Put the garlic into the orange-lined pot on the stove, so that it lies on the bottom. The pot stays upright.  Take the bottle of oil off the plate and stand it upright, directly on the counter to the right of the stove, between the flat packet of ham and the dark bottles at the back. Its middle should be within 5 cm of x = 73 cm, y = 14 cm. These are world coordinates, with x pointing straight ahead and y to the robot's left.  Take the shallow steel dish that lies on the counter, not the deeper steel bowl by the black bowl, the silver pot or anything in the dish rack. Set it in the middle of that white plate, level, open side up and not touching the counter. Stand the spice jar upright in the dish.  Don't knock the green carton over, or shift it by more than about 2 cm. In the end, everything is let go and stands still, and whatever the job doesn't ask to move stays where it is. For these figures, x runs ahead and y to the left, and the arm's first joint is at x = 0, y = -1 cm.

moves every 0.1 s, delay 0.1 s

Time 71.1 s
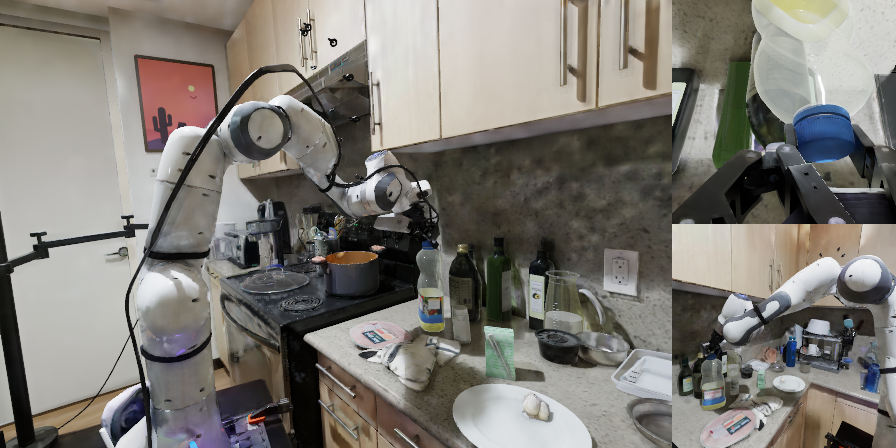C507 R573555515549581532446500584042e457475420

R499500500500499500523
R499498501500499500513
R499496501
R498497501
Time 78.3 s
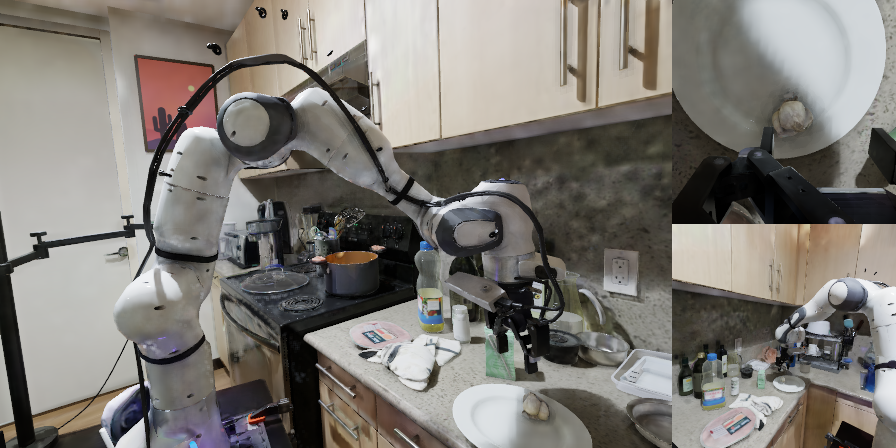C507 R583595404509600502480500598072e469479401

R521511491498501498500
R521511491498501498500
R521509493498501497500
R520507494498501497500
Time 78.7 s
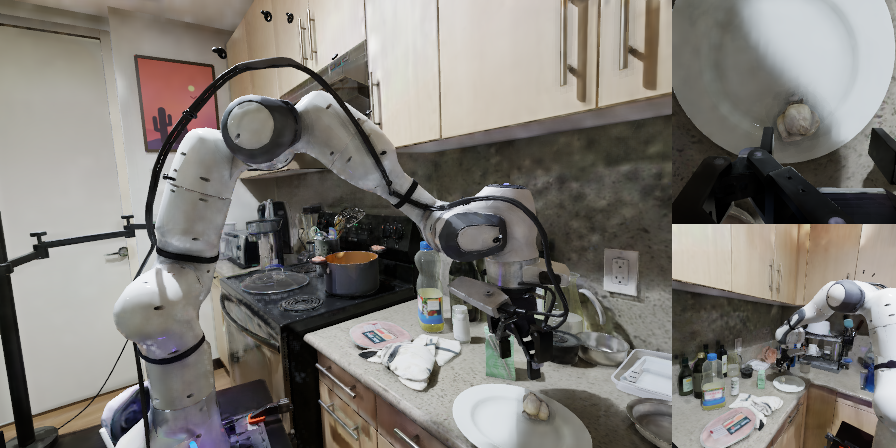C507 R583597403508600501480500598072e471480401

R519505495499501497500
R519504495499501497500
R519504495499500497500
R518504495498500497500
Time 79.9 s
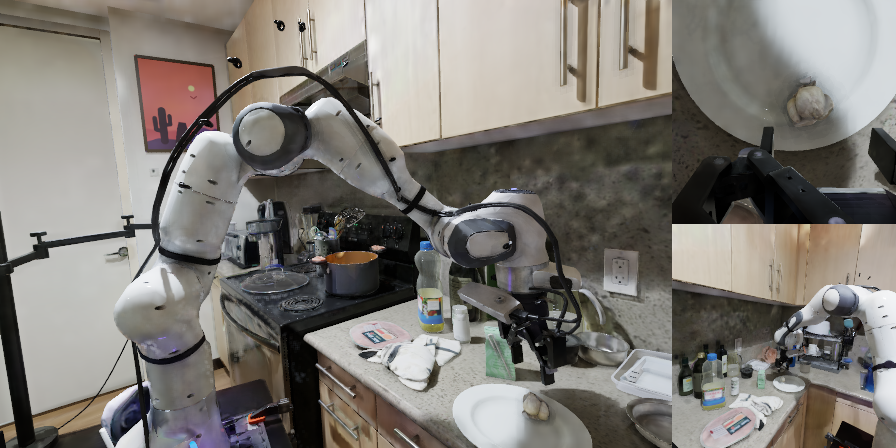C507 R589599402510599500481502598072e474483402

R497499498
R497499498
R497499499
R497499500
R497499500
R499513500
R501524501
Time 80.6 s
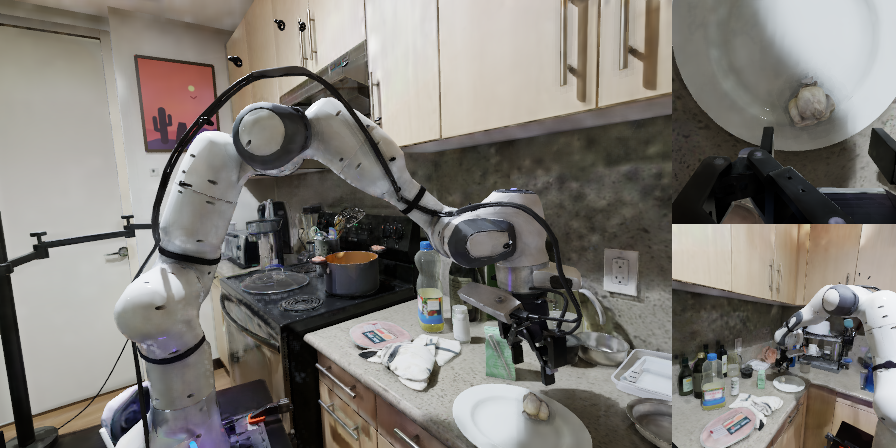C507 R589599401510599500481502598072e474483402

R502533501
R503530501
R504529502501500500493
R505525503501500500493
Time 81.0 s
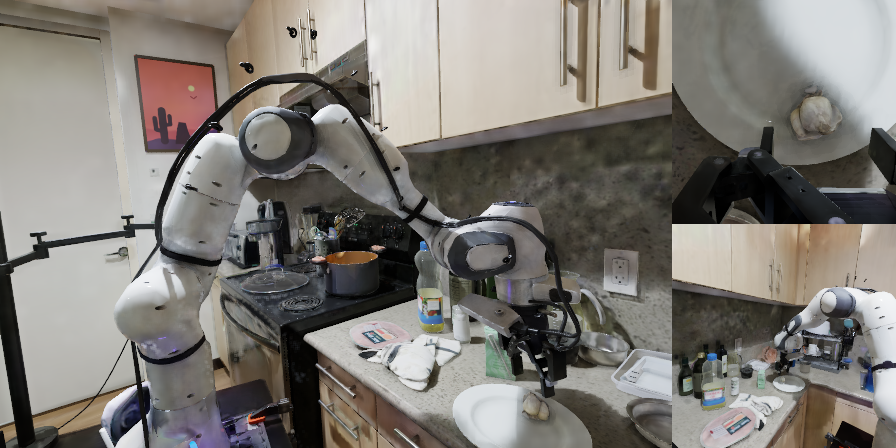C507 R589605401510599499481503598071e477485402

R505522503501500500495
R505519504
R506517504
R506515504
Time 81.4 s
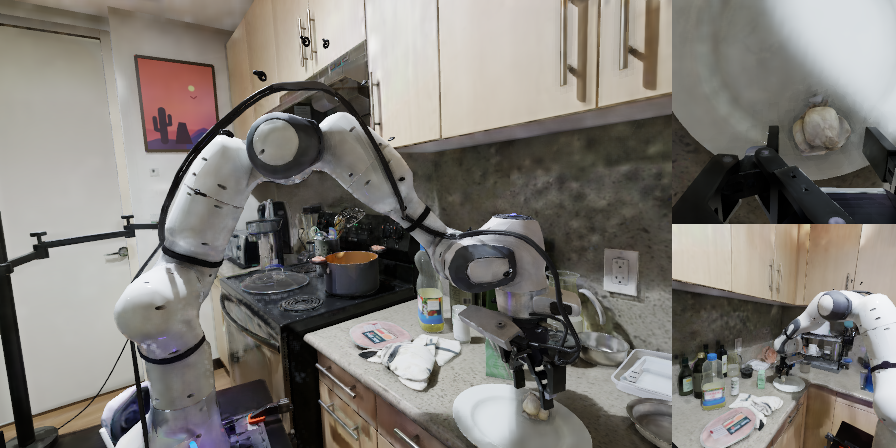C507 R589611401510599498481503598065e479487402

R506515504
R507515504
R507515505
R507512505
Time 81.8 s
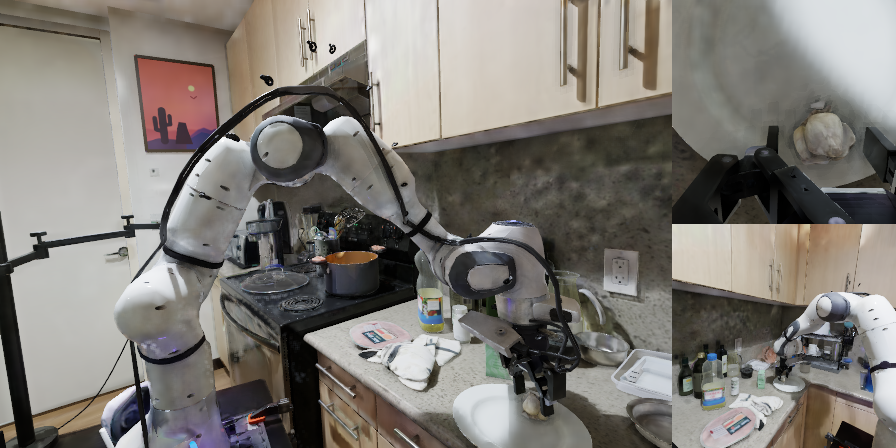C507 R589614401510599498480504598065e480488403

R507509504
R507506504
R507505504
R507505504
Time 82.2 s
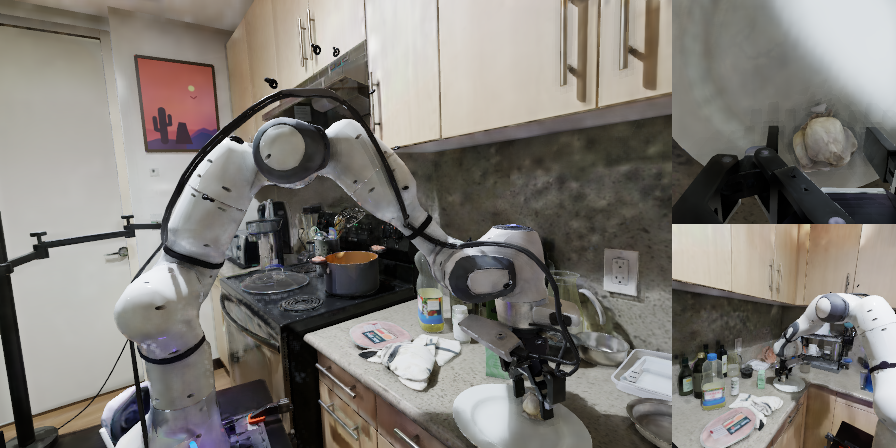C507 R589615401510599498480504598065e481489403

R507505504
R506505504
R505504502
R503502501
hold
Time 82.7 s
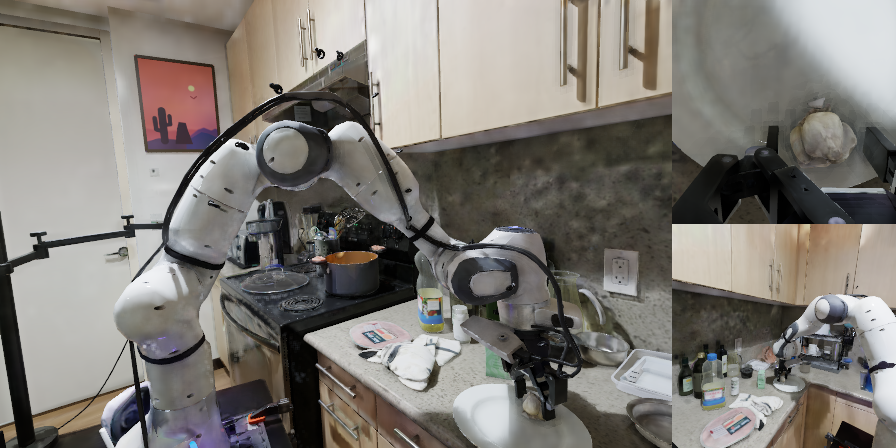C507 R590616402510599499480503598065e482490403

hold
hold
hold
hold
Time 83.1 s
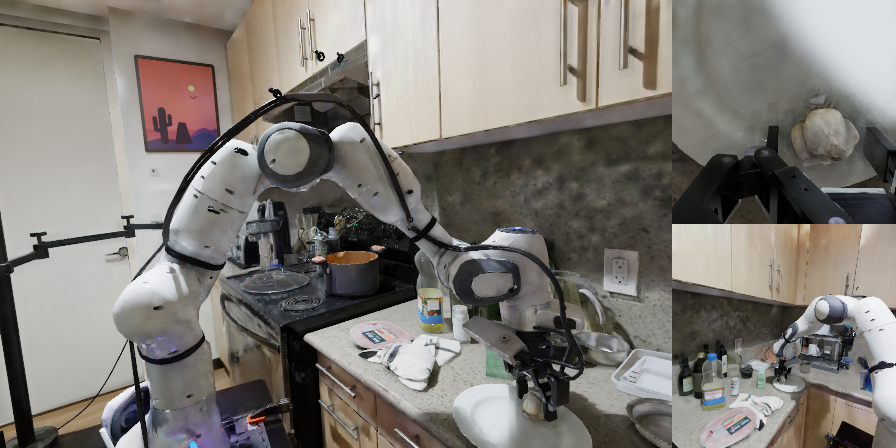C507 R591616402510599500481502598065e483490402

hold
hold
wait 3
R498499500500501500460
R498499500500501500460
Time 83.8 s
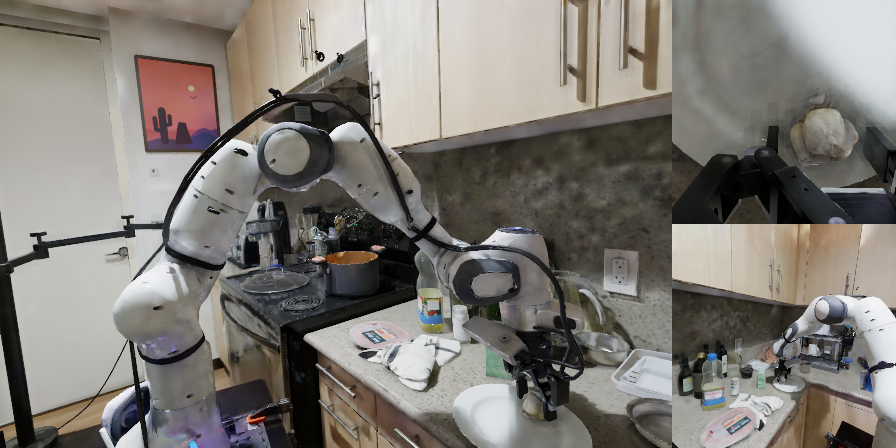C507 R591616402510599500481502598063e483490402

R498499500500500500460
R498499500500500500460
R498499500500500500460
R498499500500500500468
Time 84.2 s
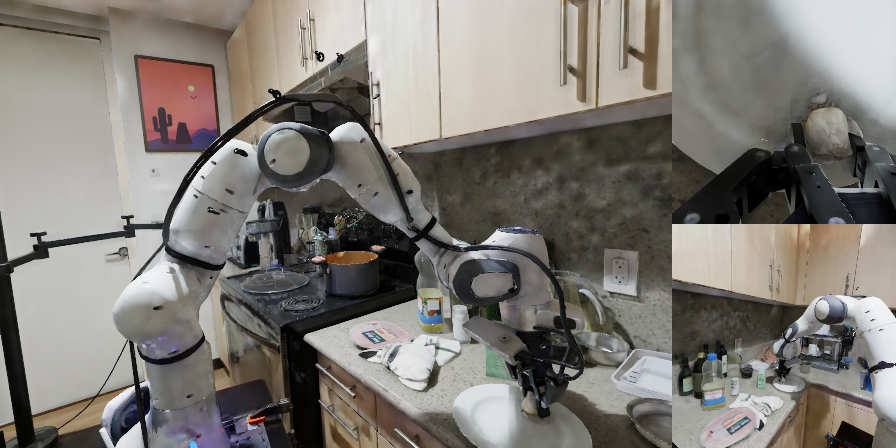C507 R591616402510599500481502598028e483490402

R498500500500500500476
R498500500500500500476
R498500500500500500476
hold
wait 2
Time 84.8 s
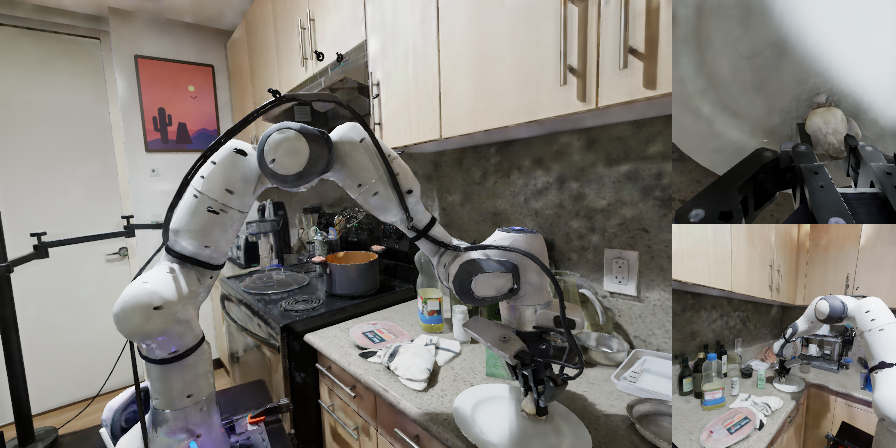C507 R591616402510599500481502598024e482490402

hold
hold
hold
hold
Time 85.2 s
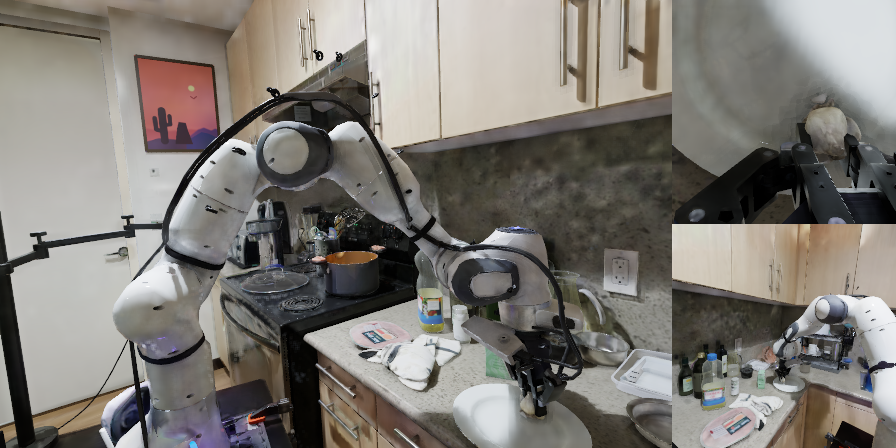C507 R590616402510599500481502598024e482490402

hold
R501488500
R501476500
R492466511
R480460522500499501490
R470465532500498502490
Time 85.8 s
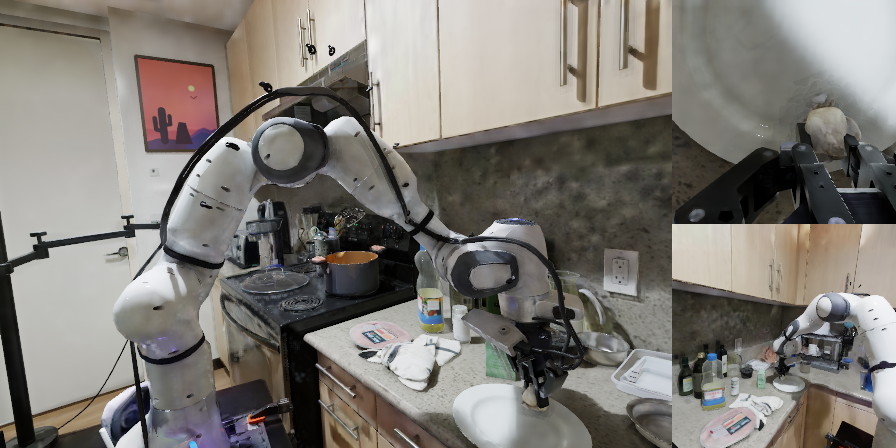C507 R591611403512599501480502598024e480488402

R464471537500498502490
R462477537500498503490
R468484526499499503490
R469485524498499502490
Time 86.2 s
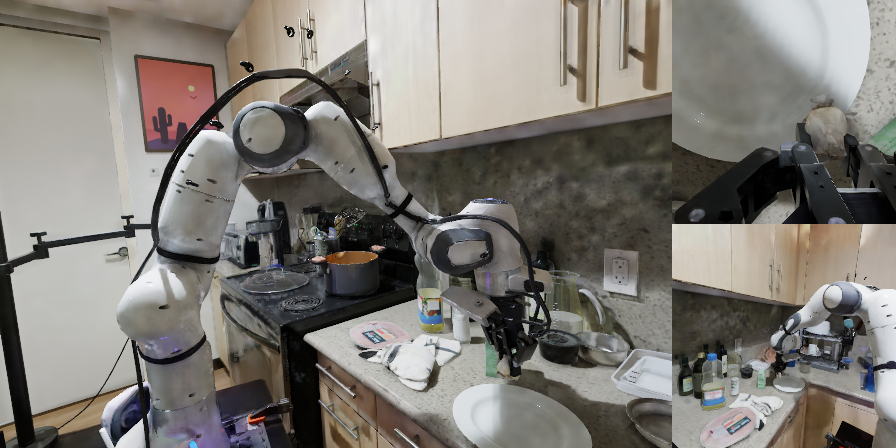C507 R583602415512599503477500597024e471481404

R470485524498499502490
R468483528498498502490
R474485523
R474484524498498501490
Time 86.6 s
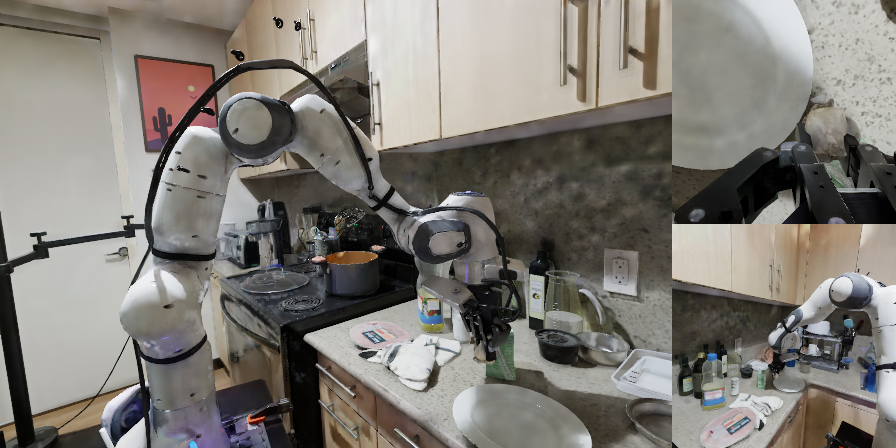C507 R575599424512599505474498596024e465477405

R473484525497498501490
R471483528497498501490
R476485523497499501490
R475484524498499501490
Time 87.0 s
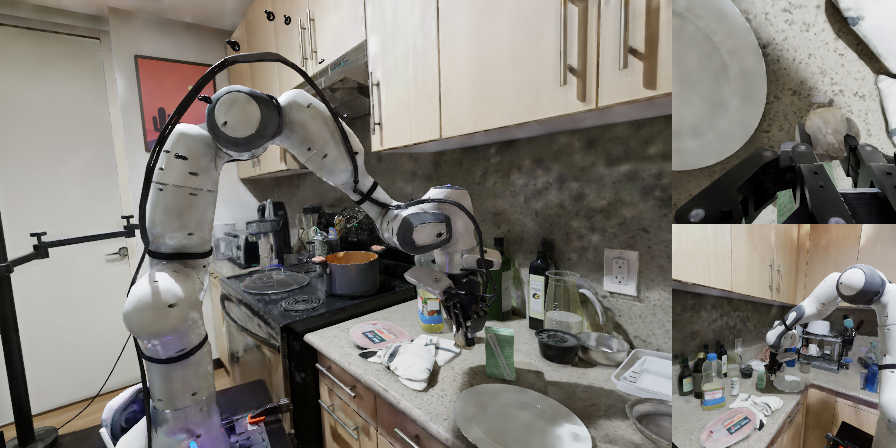C507 R568595433511599506470498595024e459473406

R475483525498498501490
R473482528498498501490
R477484523497498501490
R477484524497498500490
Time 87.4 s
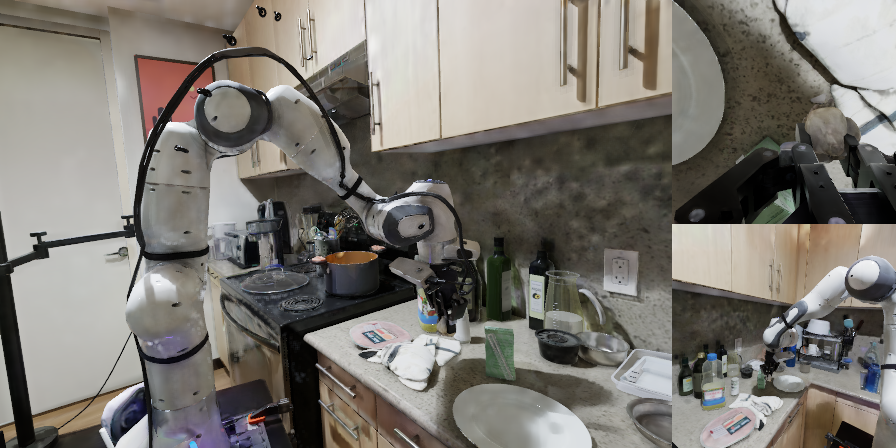C507 R561591443511599508467497594024e453471407

R477483525497498500490
R475483529497498500490
R479485523497498501490
R479484524497498501490
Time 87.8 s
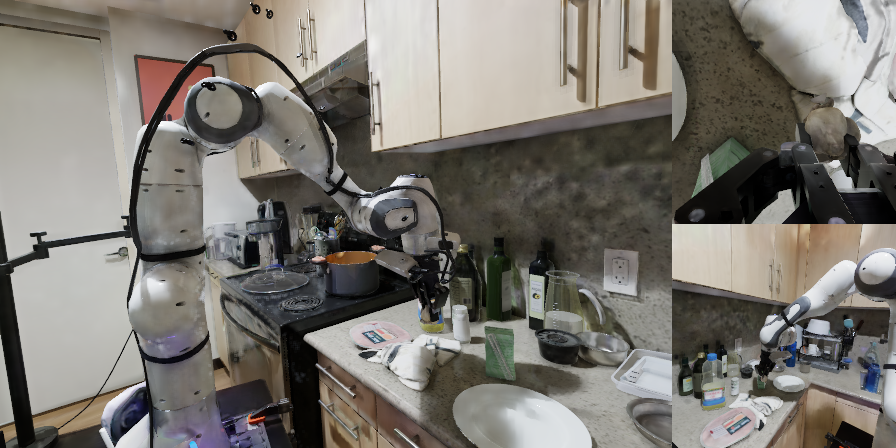C507 R554588453512599509463496593024e448469407

R480483526498498500490
R478482530498498500490
R482485525
R481484526498498500490
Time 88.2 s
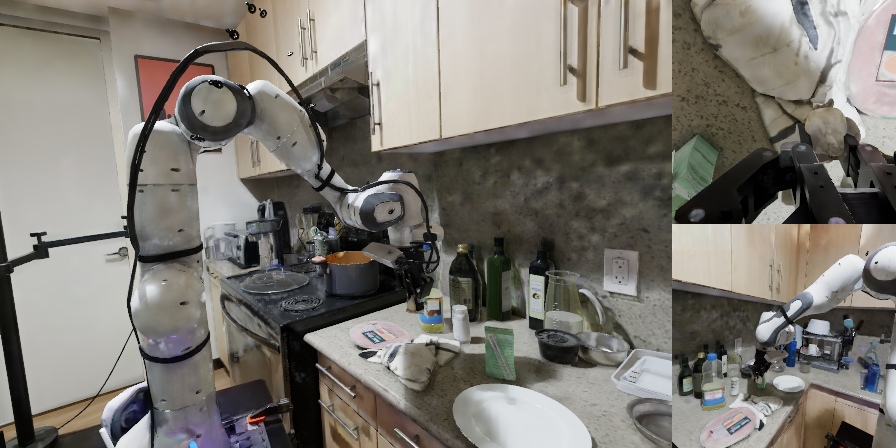C507 R547584462511599510459496591024e444468407

R482484528498498500490
R480483532498497500490
R484485527497498501490
R484485529498498501490
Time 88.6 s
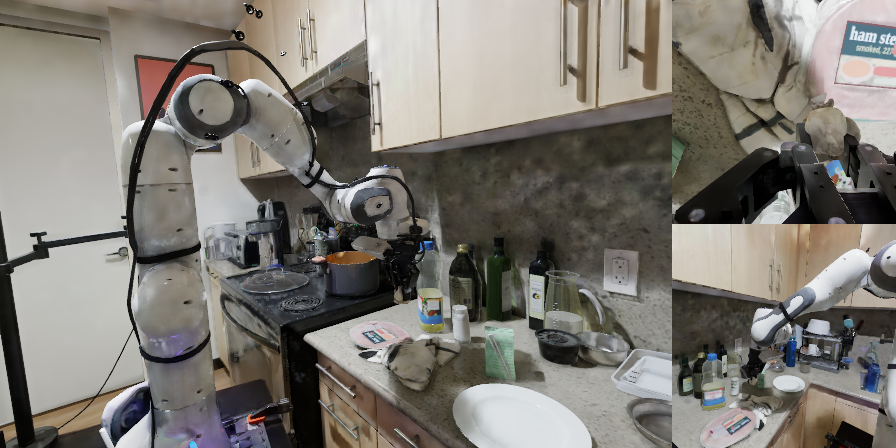C507 R542581471512599511456495590024e441467408

R486484531498498500490
R486482536498498500490
R490483531
R492482533498499500490
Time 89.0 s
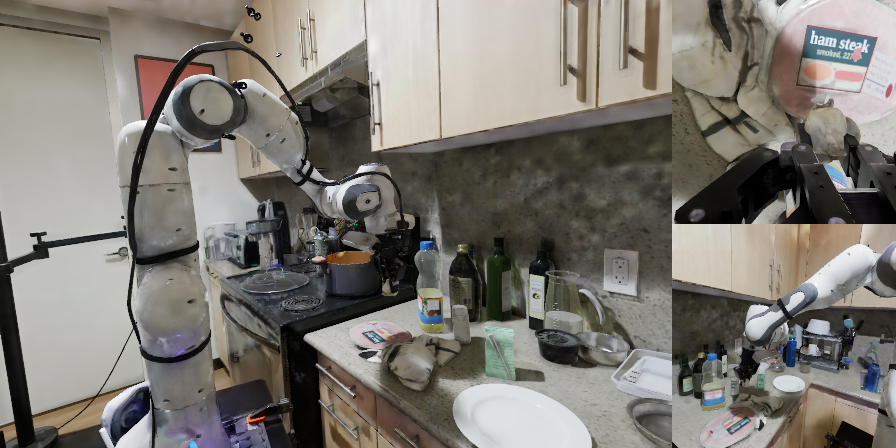C507 R534578482511599512451495587024e439467409

R494482535498498500490
R493481540498498500490
R496484534
R498486537498498500490
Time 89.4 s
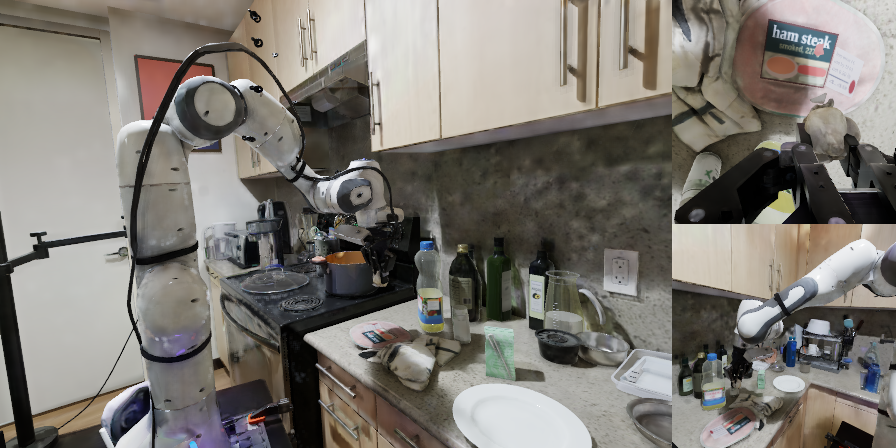C507 R529574492511598514448494585024e438467410

R501487539497498500490
R501488545497498500490
R503490539497499501490
R505491541497499501490
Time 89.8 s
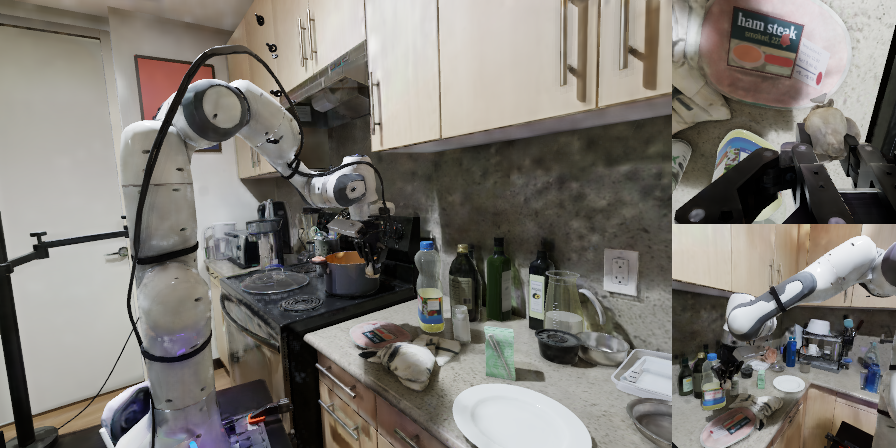C507 R525570503511598515444493583024e439467412

R506490543497498500490
R506489547498498500490
R507491541
R507491542497499500490
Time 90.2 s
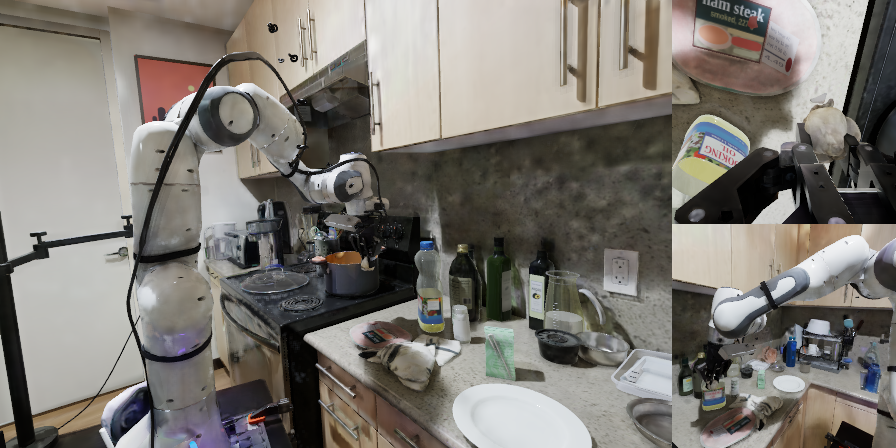C507 R523567515510598517441493580024e442469416

R507490543497499500490
R506489548497498500490
R507491541
R505491542498499500490
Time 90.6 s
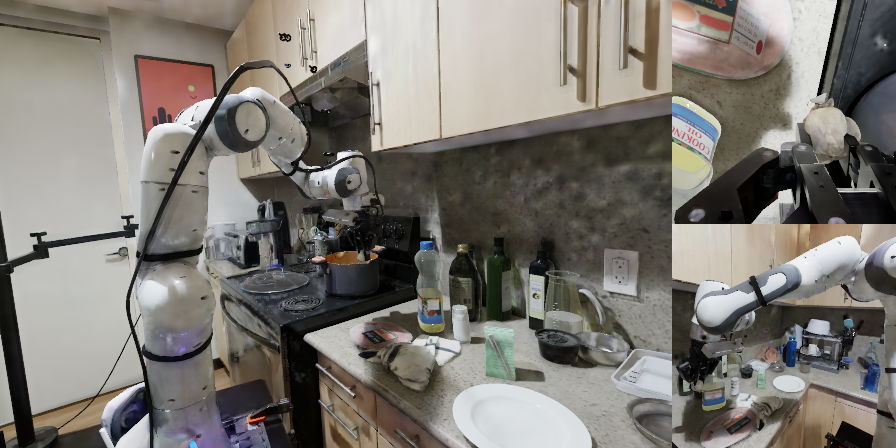C507 R520564526510598518437492578024e445471421

R504491543
R502490546498499500490
R504492539
R503495541497500500490
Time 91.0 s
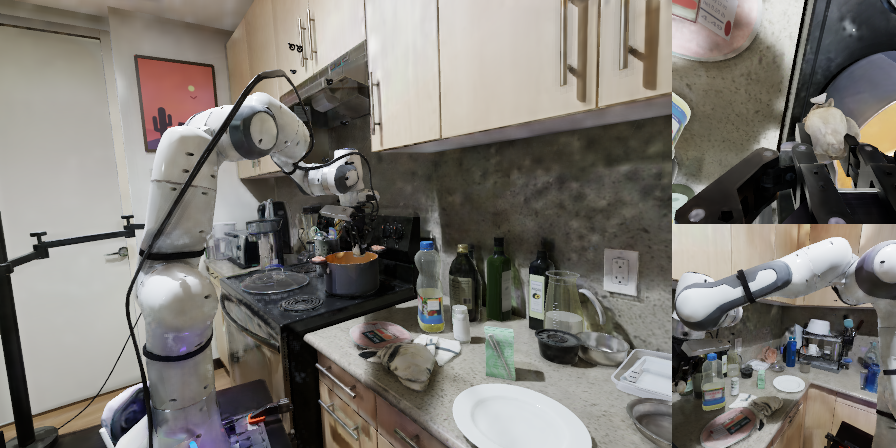C507 R517561538509598519434491575024e448474426

R502497542497500499490
R500498547
R502500540497501499490
R502502541497501500490
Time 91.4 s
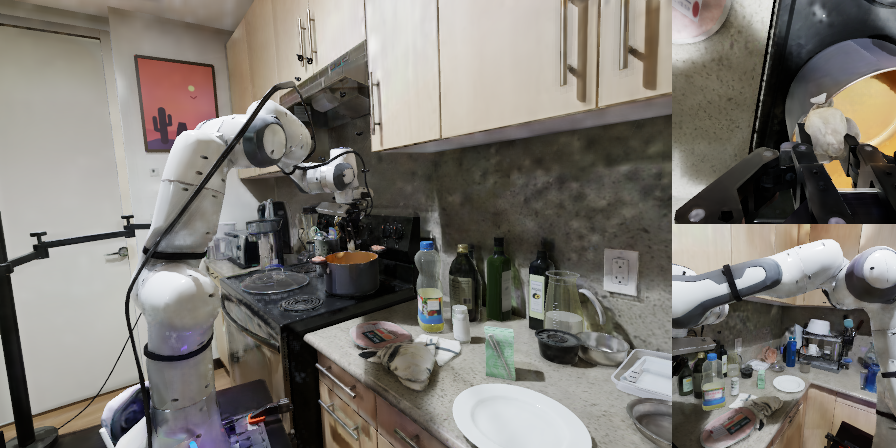C507 R513559550509598520432491573024e451477432

R503504543497501500490
R503505545498501499490
R505505540
R505506536498502499490
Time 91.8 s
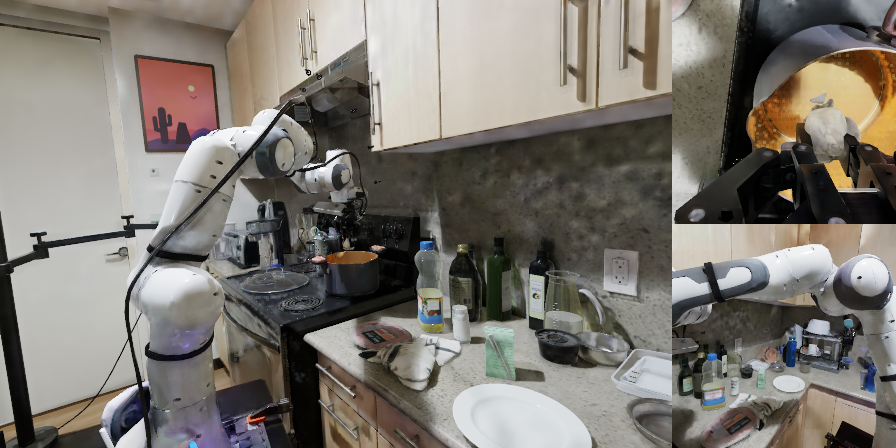C507 R509559561508598521430491570024e453482439

R507506531497502499490
R508505527497502499490
R509505524497503499490
R510505520497503499490
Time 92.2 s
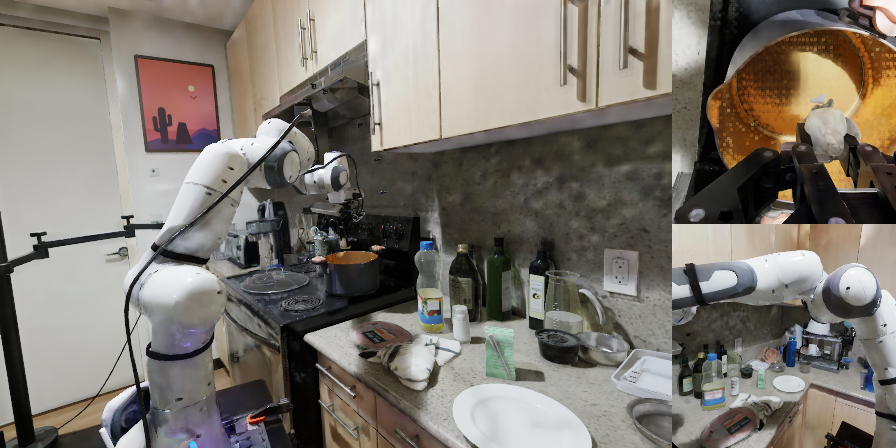C507 R506559570507597521428490569024e455487445

R511505516497504499490
R511505513497504499490
R511505512497504498490
R511505511497504498490
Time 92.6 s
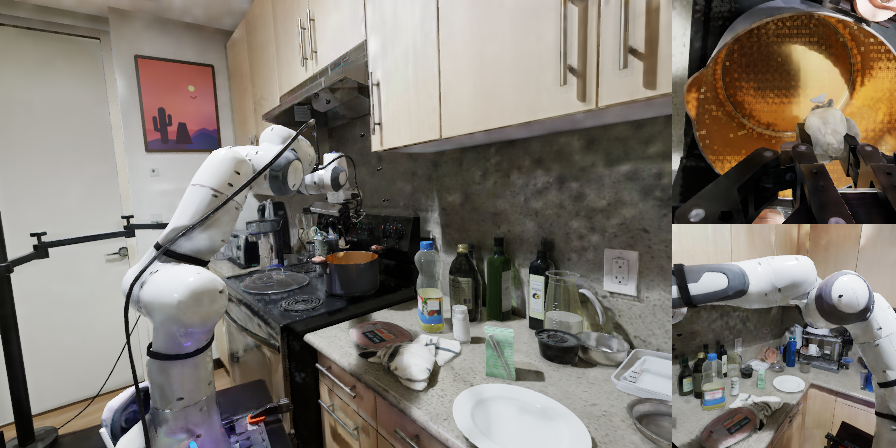C507 R505560575507597522427490568024e456491449

R511506510497504498490
R511506507497504499490
R512506504496504499490
R513506501496504498490
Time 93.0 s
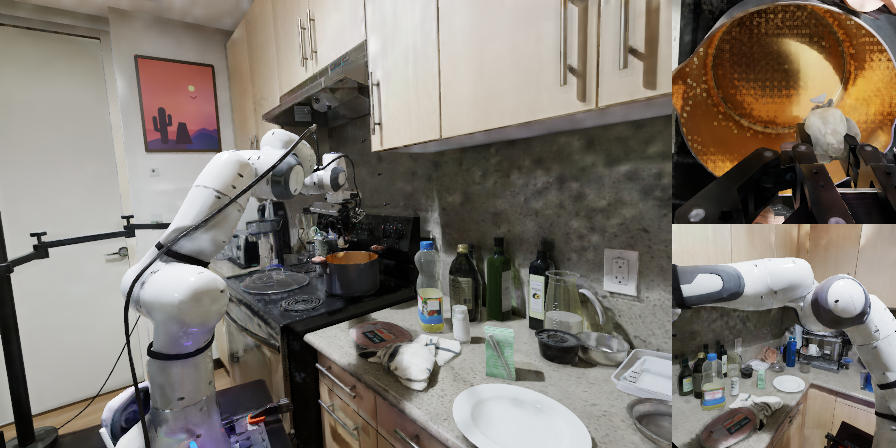C507 R504560578506597522427490567024e456493451

R514505500497504498490
R513506500497505498490
R513506499497505498490
R512504500497504498490
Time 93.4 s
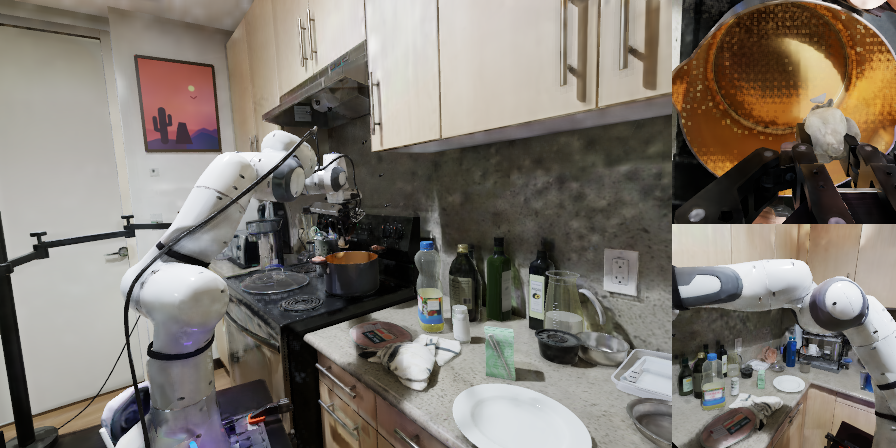C507 R505560578507598520428491568024e456495452

R509501502499503499490
R506497503
R503496502
R501496500
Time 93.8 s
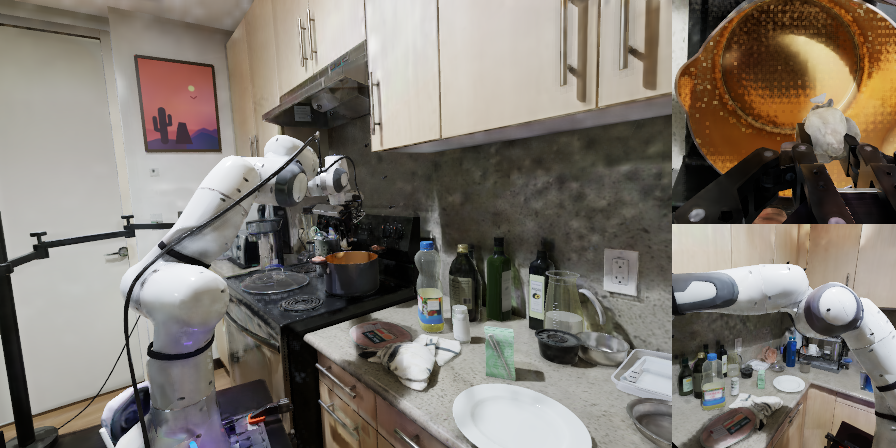C507 R508562578508598519430493571024e457497454

R500498499
R499500498
R500501498
R500501498
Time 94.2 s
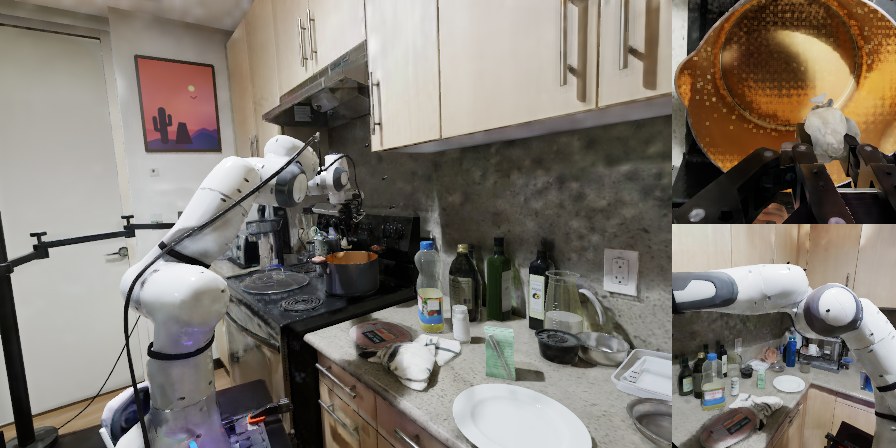C507 R508561579509598519430492571024e457497454

R499500498
R499500498
R499500498
R499500498
R499500498
R499500498
R500514499
R500527499498499501490
R502540500
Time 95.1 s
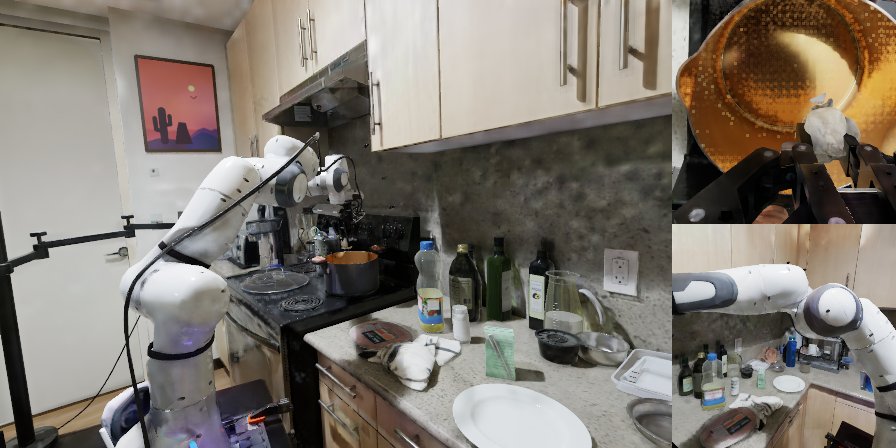C507 R508562578508598518430493571024e458498454

R504547504499500501490
R505550507
R505551508500500500490
R505550509
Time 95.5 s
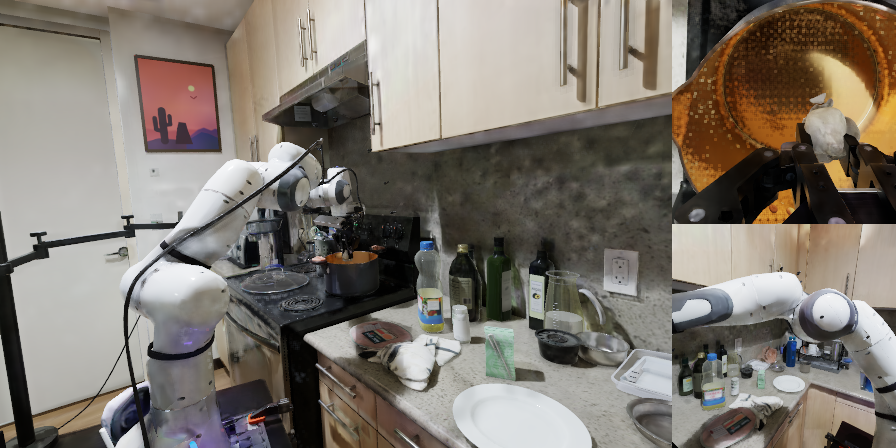C507 R508575577507599514430494571024e459500456

R505546509500500500490
R504534509
R504528509
R505523510
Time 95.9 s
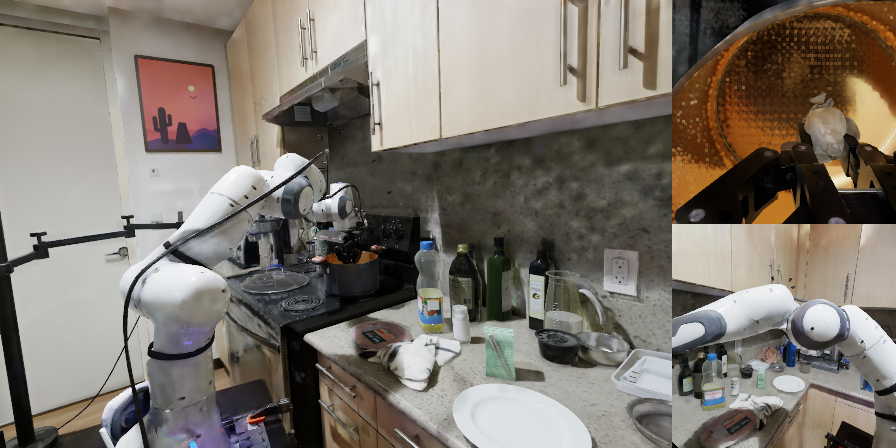C507 R509589577505599512430495571024e460505458

R505520509
R504519509501500499490
R504517509
R504514509
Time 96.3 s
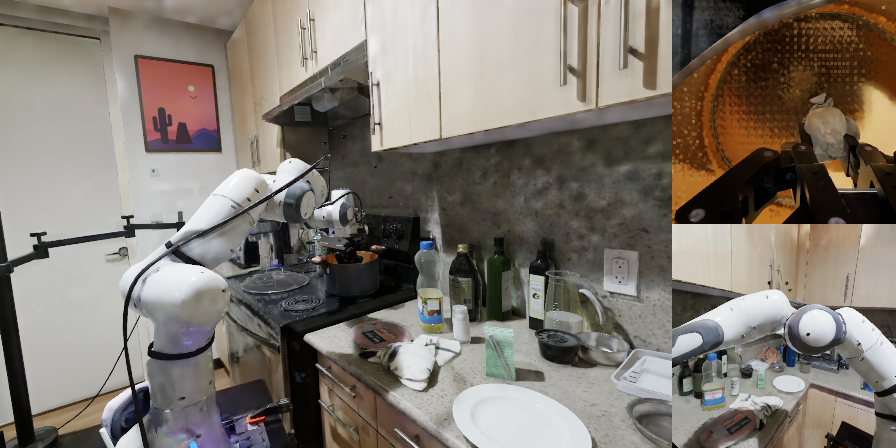C507 R509595577505599511430496571024e461508459

R504512511
R505511511
R505511511
R505510511
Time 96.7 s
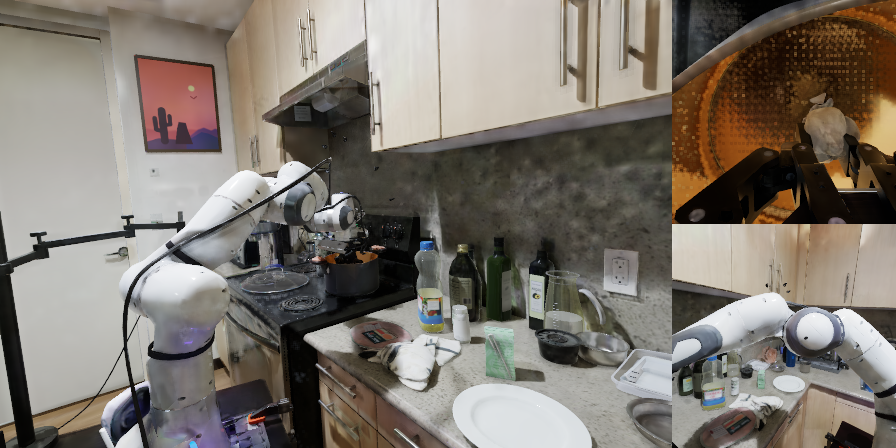C507 R509599576505599510430496571024e461509460

R505508511
R505505511
R505503511
R504501511
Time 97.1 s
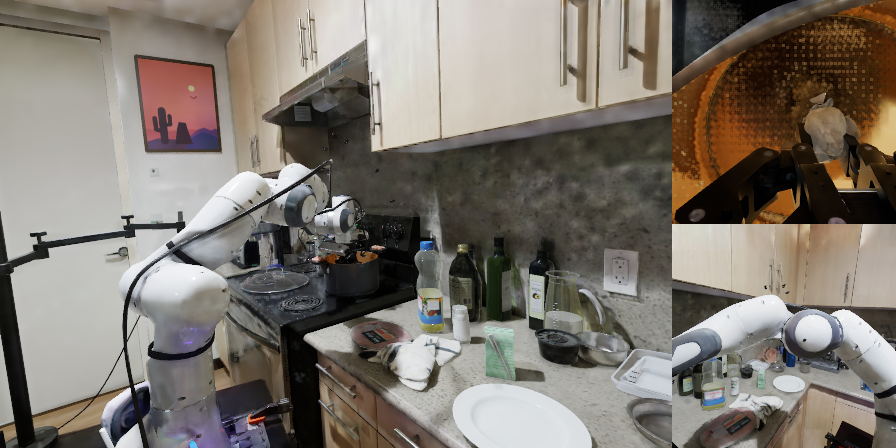C507 R509601577505599510430496571024e462510460

R504501511
R504501511
R504501509
R503502506
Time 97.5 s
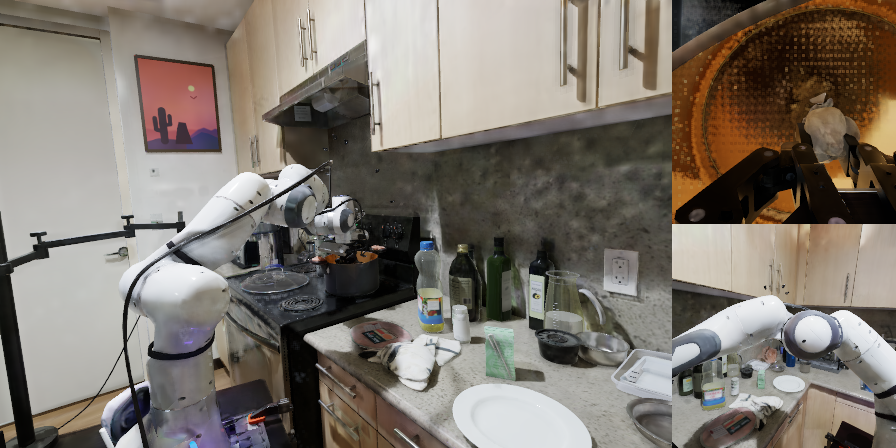C507 R510600578506599512430496571024e462511461

R502501504
R501500502
hold
hold
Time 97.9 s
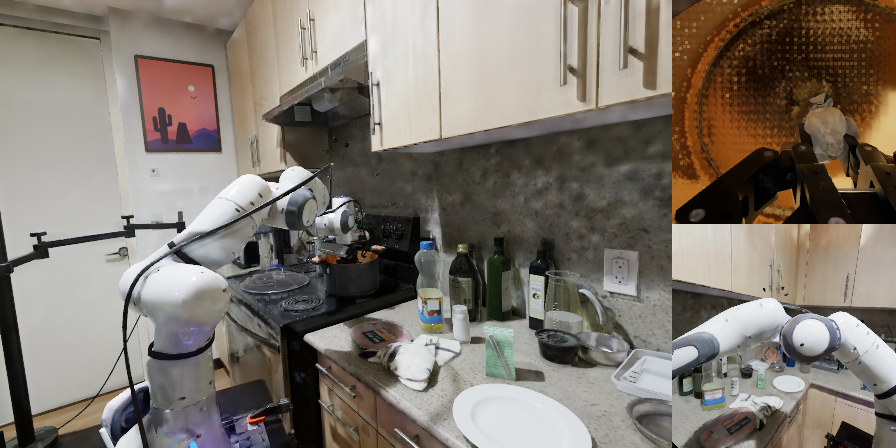C507 R510601579506599513430495571024e462512461

hold
R499500498
R499500498
R499500498
R499500498
R499500498
R499500498
R499500498499500501530
R499500498499500501530
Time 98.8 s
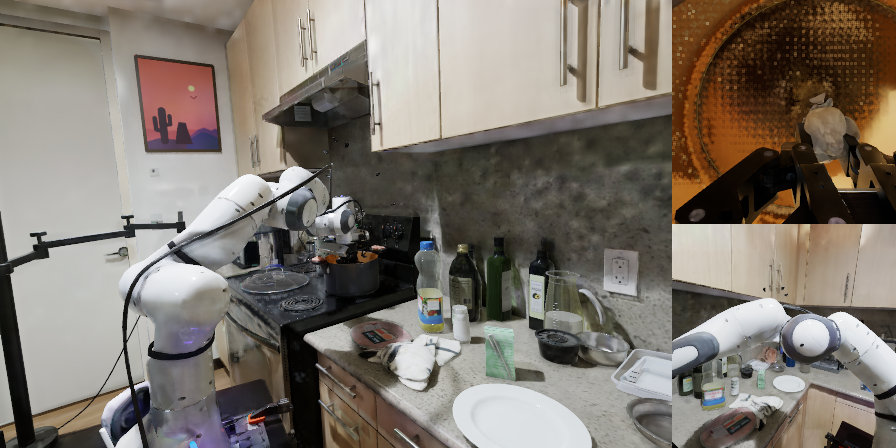C507 R510601580506599513430495571024e462512461

R499500498499500501530
R499500498499500501522
R499500498499500501512
hold
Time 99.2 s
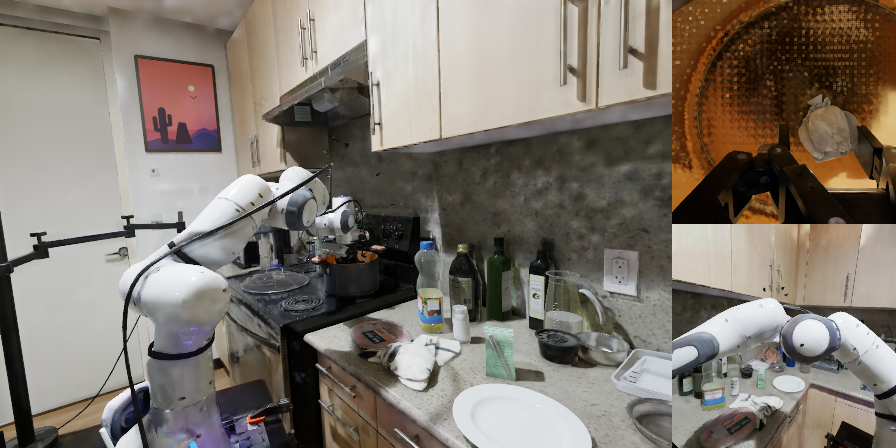C507 R510601579506599513430495571051e462512461

hold
hold
hold
hold
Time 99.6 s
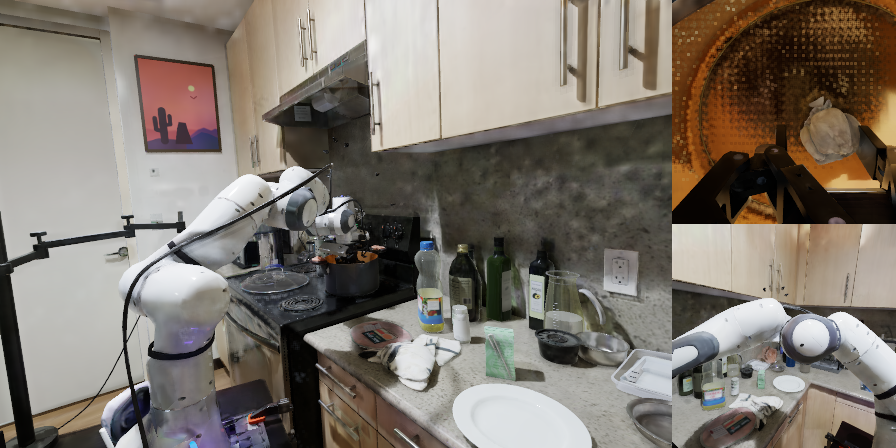C507 R510601579506599512430496571054e462512461

hold
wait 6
R500489501
R500477501
R500459501
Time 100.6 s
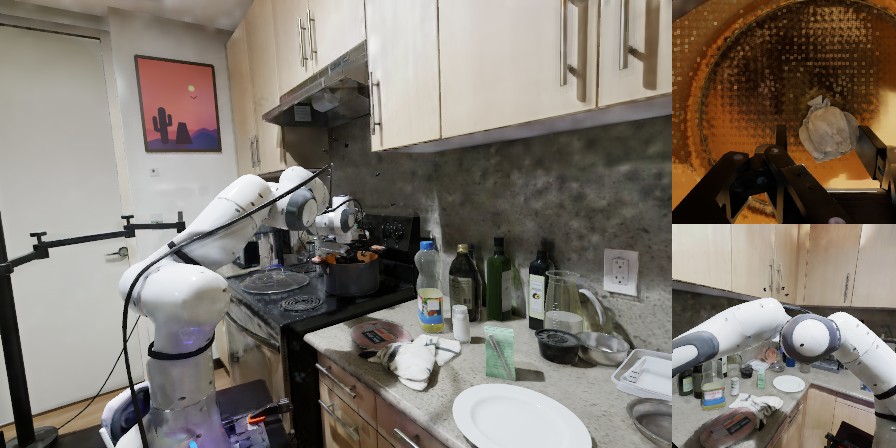C507 R510600579506599512430496571054e462512461

R499444499
R500430494
R501422490500500499500
R507426474
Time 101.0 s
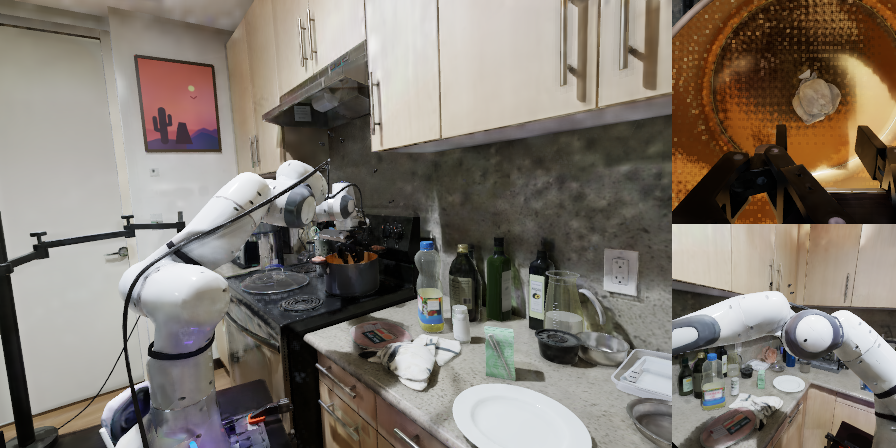C507 R511585580506599512431496572054e461509460

R512434460500500498500
R515455450
R515474444499500499500
R512488441
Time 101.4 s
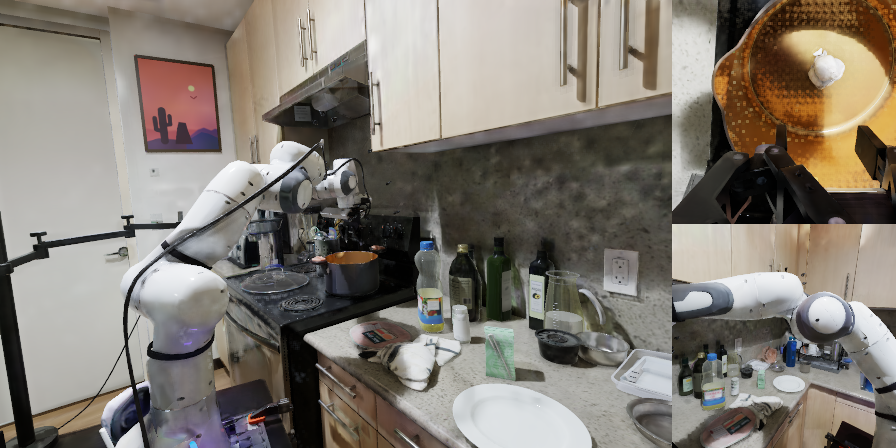C507 R517565573509599513432496573054e460500454

R506496453499499499500
R506499454500499498500
R507501453
R509501449501499497500
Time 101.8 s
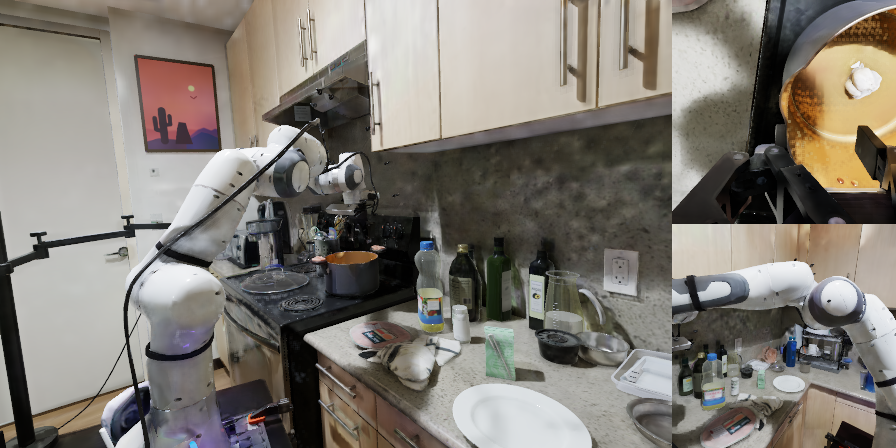C507 R522563560509599511433498574054e460491446

R508500456
R509501454501500497500
R510502452501500497500
R513504449502500497500
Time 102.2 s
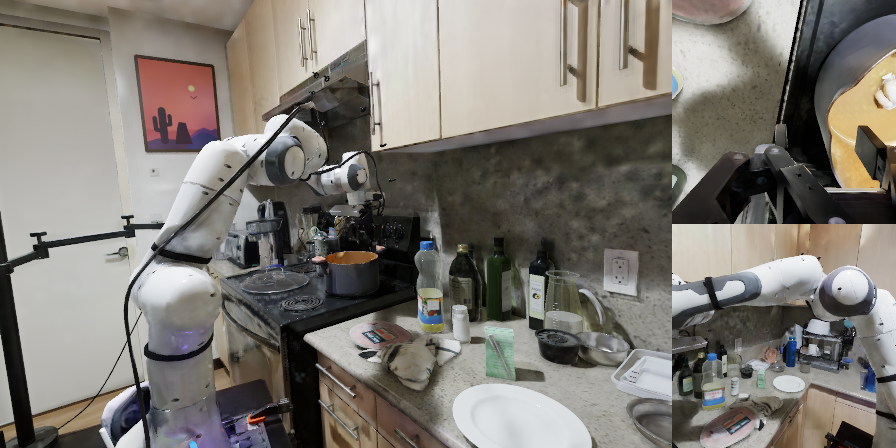C507 R526563549511599510433500574054e459485439

R510503456502500497500
R512503454502500497500
R512503453502500497500
R514504450502500497500
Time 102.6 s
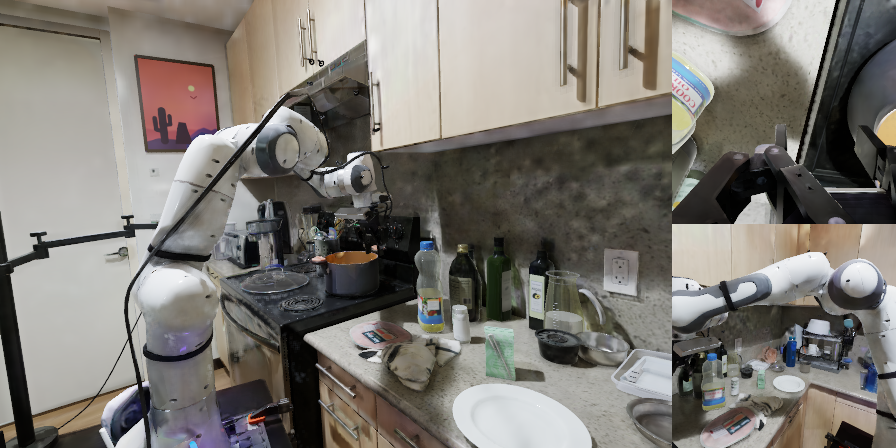C507 R531565538513599509434501575054e457481433

R511502457502500497500
R512502456502500496500
R513502456502500496500
R515503452502500496500
